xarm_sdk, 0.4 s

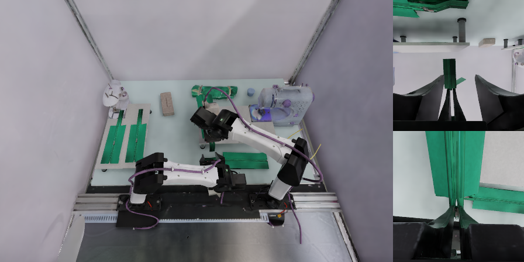R 239 -31 196, 53 4 -85, 12 -99 3, 8. L 167 -23 146, 70 12 -71, -17 99 1, 54. Camera -183 19 958, 51 2 -86, 0 -100 -2
right.set_servo_cartesian([238.5, -31.3, 196.2, 178.0, -31.7, 8.0])
right.set_gripper_position(80)
left.set_servo_cartesian([167.2, -22.9, 145.6, 179.4, 45.1, -170.9])
left.set_gripper_position(528)

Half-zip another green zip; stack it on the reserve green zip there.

right.set_servo_cartesian([238.3, -31.2, 196.1, 178.0, -31.7, 8.0])
right.set_gripper_position(19)
left.set_servo_cartesian([173.2, -39.4, 159.2, 179.9, 48.5, -173.2])
left.set_gripper_position(530)
